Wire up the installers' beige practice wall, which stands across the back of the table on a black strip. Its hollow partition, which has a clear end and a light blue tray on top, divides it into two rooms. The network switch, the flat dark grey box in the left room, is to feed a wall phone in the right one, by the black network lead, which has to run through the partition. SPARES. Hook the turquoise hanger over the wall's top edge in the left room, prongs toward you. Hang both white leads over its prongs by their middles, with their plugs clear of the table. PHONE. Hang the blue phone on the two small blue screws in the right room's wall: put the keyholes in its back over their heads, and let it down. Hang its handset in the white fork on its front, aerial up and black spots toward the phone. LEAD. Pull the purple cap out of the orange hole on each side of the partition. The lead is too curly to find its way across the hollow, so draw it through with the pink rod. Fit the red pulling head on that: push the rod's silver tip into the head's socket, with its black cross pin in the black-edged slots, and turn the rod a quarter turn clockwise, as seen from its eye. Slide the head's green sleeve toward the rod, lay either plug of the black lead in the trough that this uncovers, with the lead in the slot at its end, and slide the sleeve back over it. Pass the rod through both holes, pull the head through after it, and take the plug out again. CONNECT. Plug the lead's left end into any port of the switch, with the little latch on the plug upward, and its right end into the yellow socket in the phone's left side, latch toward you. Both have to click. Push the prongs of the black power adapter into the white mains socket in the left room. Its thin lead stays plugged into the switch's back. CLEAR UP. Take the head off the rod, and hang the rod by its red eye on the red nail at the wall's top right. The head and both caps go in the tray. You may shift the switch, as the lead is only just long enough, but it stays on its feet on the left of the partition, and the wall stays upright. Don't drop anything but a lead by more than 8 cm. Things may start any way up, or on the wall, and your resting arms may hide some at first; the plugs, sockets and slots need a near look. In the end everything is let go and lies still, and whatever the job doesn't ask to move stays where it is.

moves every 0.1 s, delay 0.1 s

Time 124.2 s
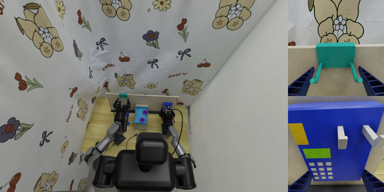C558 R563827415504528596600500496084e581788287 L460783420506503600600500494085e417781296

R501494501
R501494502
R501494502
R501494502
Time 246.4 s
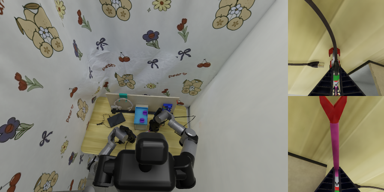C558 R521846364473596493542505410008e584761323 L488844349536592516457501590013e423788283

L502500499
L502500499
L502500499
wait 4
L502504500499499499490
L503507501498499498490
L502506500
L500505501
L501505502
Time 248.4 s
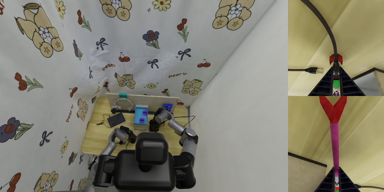C558 R522847364473596493542505410008e584761323 L490849349538591515456503590013e425788283

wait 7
L499501500500500500528
L499501500500500501528
L499501499500500501522
hold
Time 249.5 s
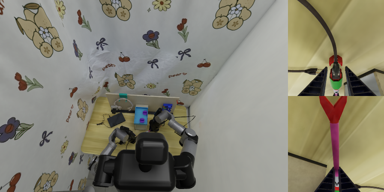C558 R522847364473596493542505410008e584761323 L490850349537591515456503590038e425789283

hold
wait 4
L501498501
L503496502
L511496506499500502500
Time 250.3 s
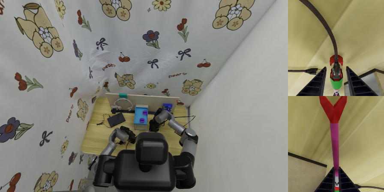C558 R522847364473596493542505410008e584761323 L490850349537592515456503590040e425789283

L516497508498501503500
L518498508499501502500
L509500505
L507500503499501501500
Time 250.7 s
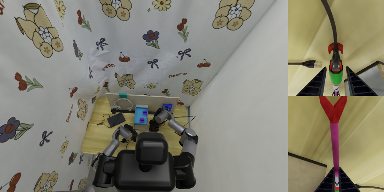C558 R522847364473596493542505410008e584761323 L495848352535593514456503590040e430789288

L507500504499501502500
L509499504
L507500503499500501500
L505500503
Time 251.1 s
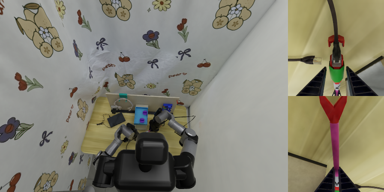C558 R522847364473596493542505410008e584761323 L498848353533593513457503590040e432789291

L505499503500500501500e499496511
L505500502500501502500e498496511
L504500503
L502500502
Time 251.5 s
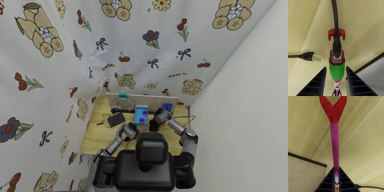C558 R522847364473596493542505410008e584761323 L500848354532594512457503590040e433788295

hold
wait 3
L501502500
L501504501499500501500
L501502501
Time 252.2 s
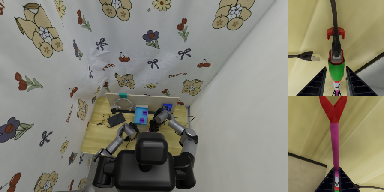C558 R522847364473596493542505410008e584761323 L501849354531594512457503590040e434788295

hold
L500500500500500500460
L500500500500500500460
L500500500500500500475
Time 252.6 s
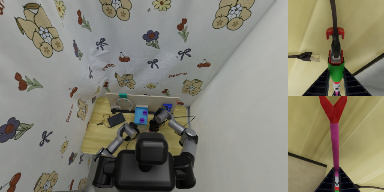C558 R522847364473596493542505410008e584761323 L501849354530595511457503590026e434788296

L500500500500500500475
L500500500500500500475
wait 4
R500497501 L500497500
R500495500 L500495500
R500495501 L495497498
R500497501 L491499496
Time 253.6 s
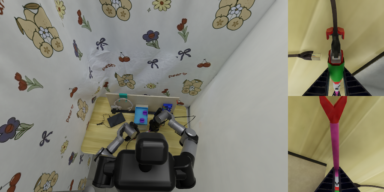C558 R521846364473596493542505410008e584761323 L501848354530595511457503590026e434788296

L488501494
L487502494
R501500501 L487502494
R501500501 L487502494
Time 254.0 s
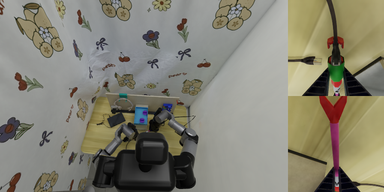C558 R521845363473596493542505410008e584761323 L497848352531595511457503590026e431788294

L488502494
L489502495
L491502496
L494501498
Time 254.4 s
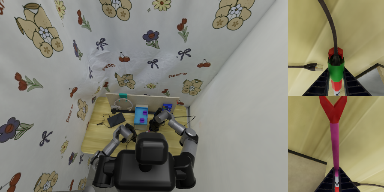C558 R521845364473596493542505410008e584761323 L493849350531595511457503590026e428788291

L495501498
L494501497
L493502496
L493502497
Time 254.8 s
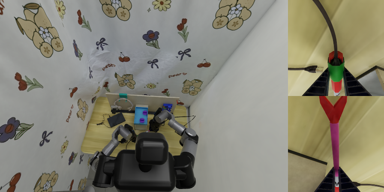C558 R521845364473596493542505410008e584761323 L491849350531595511457503590026e426788290

L494501497
L495501498
L497501499
L498501499
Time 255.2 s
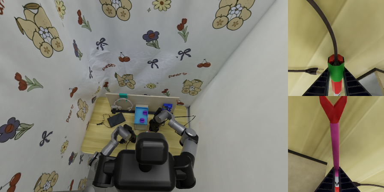C558 R521845364473596493542505410008e584761323 L490849349531594511457503590026e425787289

L498501499
L498501499
L498501499
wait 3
R500500500500500500527
R500500500500500500527
R500500500500500500520
L502498501
R504485501 L501498501
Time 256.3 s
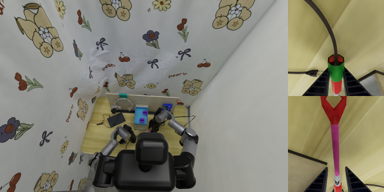C558 R521845364473596493542505410034e584760323 L489850349530595511457503590026e425787289

R509471503 L501499501
R505476503
R501487502505504501500 L493495498503503499490
R501490501508509501500 L484492495505505499490
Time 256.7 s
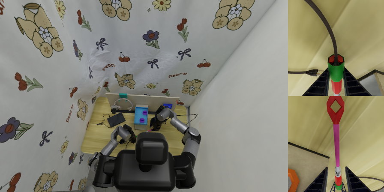C558 R524837365473596495540507409034e589757323 L489849349531594512458503591026e424787288

R501493500509509501500 L473490492506506499490
R499497499509508501500 L470487491505508499490
R499499498508508501500 L467486492505508499490
R499497500507508501500 L468486495502505497490
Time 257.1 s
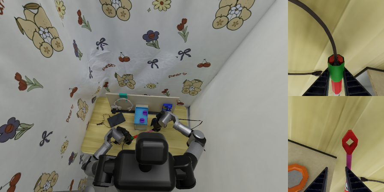C558 R525835367473596512527519406034e596757318 L479844346534593515468496595026e414783282

R499495503507508500500 L467486497497503495490
R500495505507508500500 L465485500496502495490
R500497502504505500500 L474491502e490492495
R501495505504505500500e500506495 L474494500501499500490e493494488
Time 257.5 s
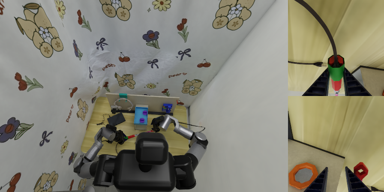C558 R525833370475594525515529405034e599758315 L466839344540591510474501596026e404776278

R500491511505508500500e498507496 L471493497
R498488512506509500500 L462492497502499501490
R498492507504505500500 L475495498
R498490510503505500500 L475498497504498503490
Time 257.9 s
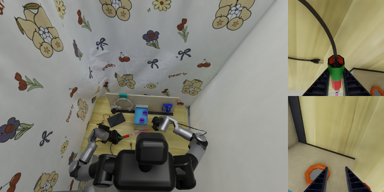C558 R526829374480592534505536407034e599760314 L455836344540591513473498596026e399772273

R500485517504509499500 L469497495508497504490
R498481522506510499500 L462497494509496506490
R497487514504506500500 L475499495506497504490
R497495505 L475499495506498504490
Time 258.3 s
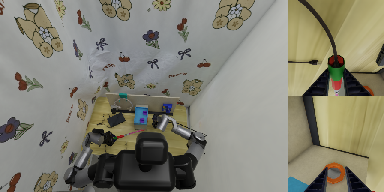C558 R527824381485590542494541409034e597760316 L443835343535591524469487594026e397767263

L468498495508497506490
L462498493509496507490
L475498495506497504490
L475498495506497504490
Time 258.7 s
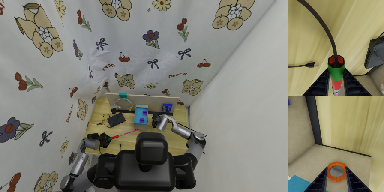C558 R526823382486589542494542409034e596760316 L430834341527590535467474591026e396763252

L469497496510496506490
L465498494510495506490e513496469
L478499495505497504490
L492497508506494504490
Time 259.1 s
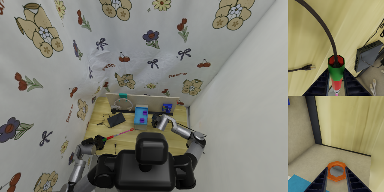C558 R526823382485589542494542409034e596760316 L419833340519586547466461585026e400762242

L500495517509492505490
L506495514508495503490
L507496512505496501490
L506497511504496501490
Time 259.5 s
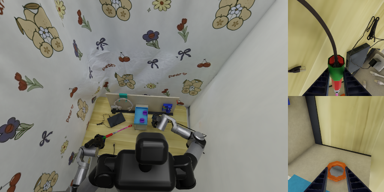C558 R526823382485589542494542409034e596760316 L418831345509582556461451578026e405766239

L507497510504497501490
L506498508503497501490
L505498507502498501490
L505498506502499501490
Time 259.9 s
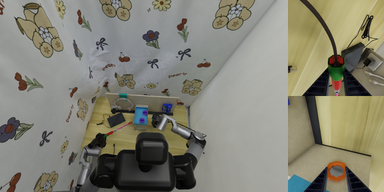C558 R526823382485589542494542409034e596760316 L419830349504579561459446574026e410770239

L504498506502498501490
L505499505502498500490
L505498506502498500490
L503499504
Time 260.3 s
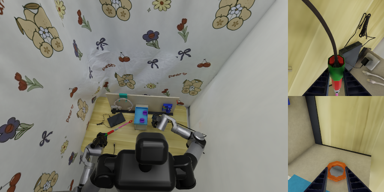C558 R526823382485589542494542409034e596760316 L421830351502578563458444571026e412773240

L502499502
hold
hold
hold
L504502507502503499490
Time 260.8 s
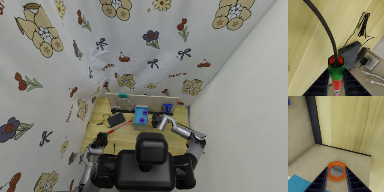C558 R526823382485589542494542409034e596760316 L421830351501578563457443570026e413774240

L507504514504505498490
L508505516504505498490
L508505515502505498490
L509503516501505499490
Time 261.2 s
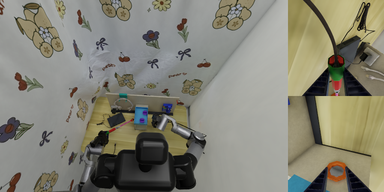C558 R526823382485589542494542409034e596760316 L424831356507574566460441570026e412775243

L508501517500505500490
L511500519500506500490
L511500520500506501490
L514500525500508500490
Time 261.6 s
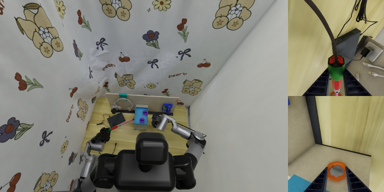C558 R526823382485589542494542409034e596760316 L428831364513574566465441573026e408776251

L515500529500510500490
L513500533500513500490
L512501533500514500490
L510500534500515501490e492496543
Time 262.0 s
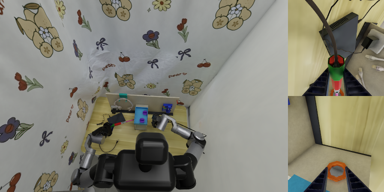C558 R526823382485589542494542409034e596760316 L435831375524574563477441578026e404776266

L512500532500515501490
L513500531500515500490
L516501529500516500490
L521501522500511500490
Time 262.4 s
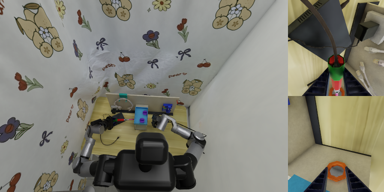C558 R526823382485589542494542409034e596760316 L441831388538574556496441580026e403774283

L525500514500507500490
L533501504499504500490
L535500501500502500490
L538500499
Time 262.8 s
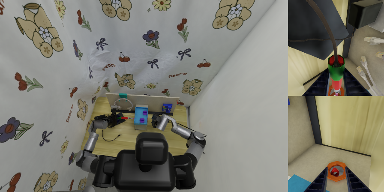C558 R526823382485589542494542409034e596760316 L452832392542574552503441581026e407775292

L536499499
L534499498
L529499498
L523499498
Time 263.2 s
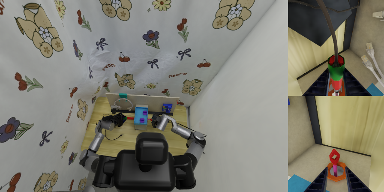C558 R526823382485589542494542409034e596760316 L465832392543574552503441580026e411778293

L513499499
L511500499
L512500499
L514499499
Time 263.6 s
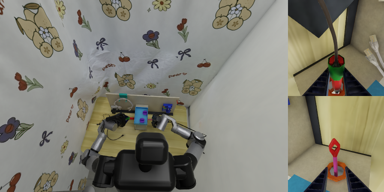C558 R526823382485589542494542409034e596760316 L471832391543574552504441580026e414780294

L510499499
L508500500
L507500499
L507500499
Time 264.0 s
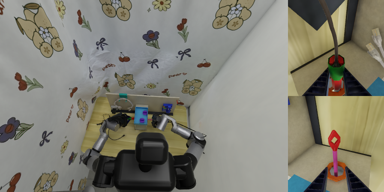C558 R526823382485589542494542409034e596760316 L475831391543574552504441580026e416781294

L506500499
L507500499
L505500500
L503500500
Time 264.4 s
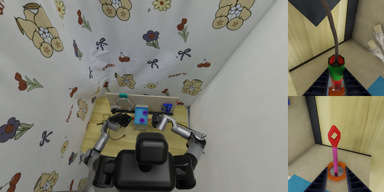C558 R526823382485589542494542409034e596760316 L477832391543574552504441580026e417781295

hold
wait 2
R499506503
R498510506
R498512505
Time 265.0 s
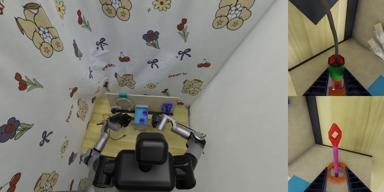C558 R526824383485589542494542409034e595760317 L477831391543574552504441580026e417781295

R499507503
R499506502
R499506503
R499507503
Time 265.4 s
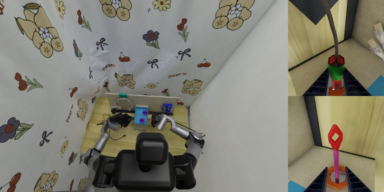C558 R525827384485589542493542409034e594761317 L477831391543574552504441580026e417781295

R499507503
R499506503
R499506503
R499504502
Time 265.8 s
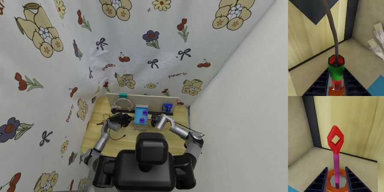C558 R525830386485589542493542409034e593762317 L477831391543574552504441580026e417781295

R500502500
hold
R500501500500500500467
R500501500500500500466
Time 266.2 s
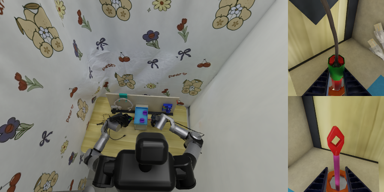C558 R525830386485589542493542409027e592762317 L477831391543574552504441580026e417781295

R500500500500500500480
R500500500500500500492
R500500500500500500492
R500500500500500500492
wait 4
Re495512493
Re489524486
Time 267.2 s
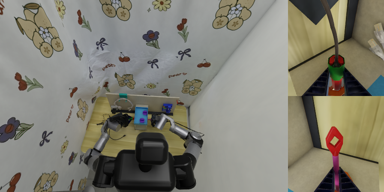C558 R525830386486589542494542409009e591763317 L477832391543574552504441580026e417781295

Re485528482
Re482528481
Re477530479
R502501499e473530478
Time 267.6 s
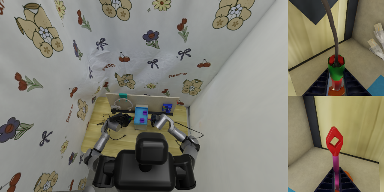C558 R524830386486589543494542410009e586772312 L477831391543574552504441580026e417781295

R504502498e470529477
R505502498e466528476
R505502498e463525477
R506503498e460522478
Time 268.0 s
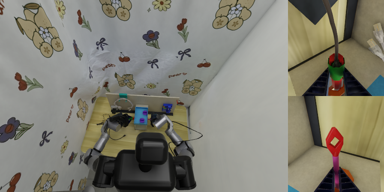C558 R523830386485589543495543410009e577780306 L477831391543573553504440580026e417781295

R506504497e458519478
R506504496
R506505496
R505504497
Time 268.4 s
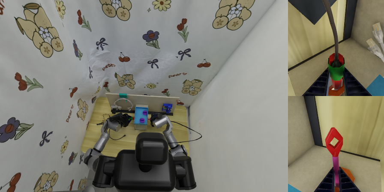C558 R523830386485589543493543410009e568785301 L477831391543573553504440580026e417781295

R504504498
R504503498
R503503498
R502502499
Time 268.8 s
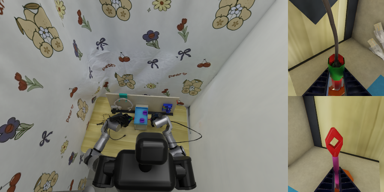C558 R524830386485589543493542410009e566786300 L477831391543574552504441580026e417781295

hold
hold
hold
hold
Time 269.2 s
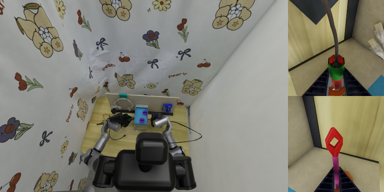C558 R524830386485589543493542410009e565786300 L477832391543574552504441580026e417781295

L500499501500500500519
L500499500500500500519
Re514496505 L500499500500500500516
Re519494507
L494489491
